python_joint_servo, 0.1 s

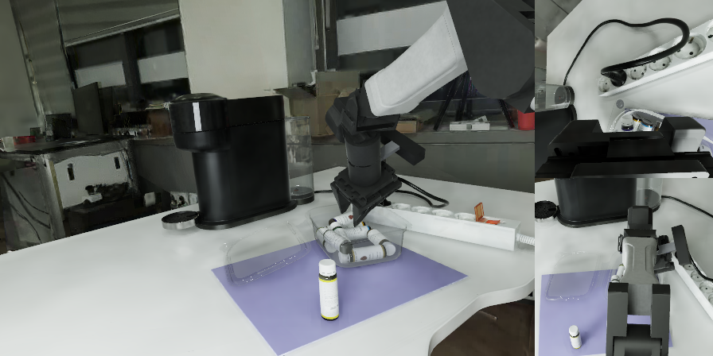R joints -11 150 127 -35 19 77, 604 -138 48, 42 -42 -81, -89 -3 -45, 38. Camera 71 313 294, 87 -45 -22, -47 -88 -9
arm.servo_j([-0.200, 2.619, 2.217, -0.616, 0.335, 1.346])
arm.gripper.move(0.038)

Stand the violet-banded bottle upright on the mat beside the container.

arm.servo_j([-0.200, 2.649, 2.229, -0.632, 0.328, 1.340])
